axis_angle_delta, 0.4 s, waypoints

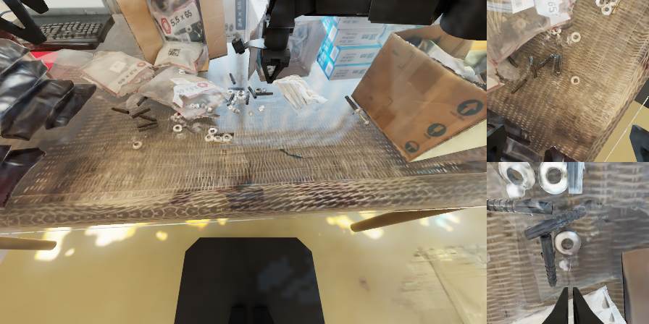R 670 -53 42, 1 0 -100, 100 -2 1, 4. L 481 290 248, 11 -18 -98, -87 -49 -1, 99. Base. Camera 219 26 332, 50 0 -86, 0 -100 0

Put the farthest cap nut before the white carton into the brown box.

right position: -0.4 -0.3 -3.0; rotation: -0.71 -0.03 -0.70 0.6; gripper: 0.5
left position: 0.0 0.0 0.0; rotation: 0.65 -0.07 -0.75 0.1
base: 0.0 0.0 0.0
